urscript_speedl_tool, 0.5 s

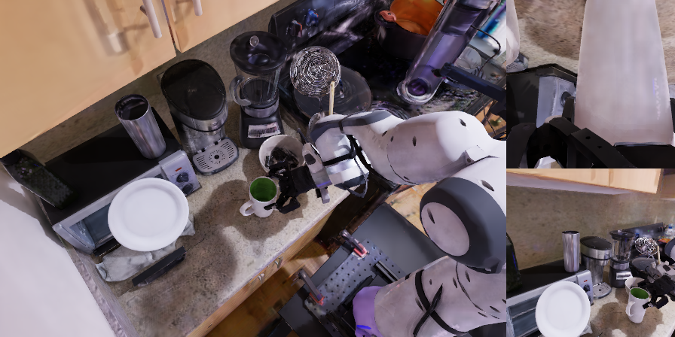R 25 898 376, -85 50 -14, 17 0 -99, 85. Camera 1006, 0 89 46, 100 0 0

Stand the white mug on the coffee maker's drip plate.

speedl(in_tool([0.000, 0.000, 0.000, 0.00, 0.00, 0.00]), a=5)
rq_move(132)
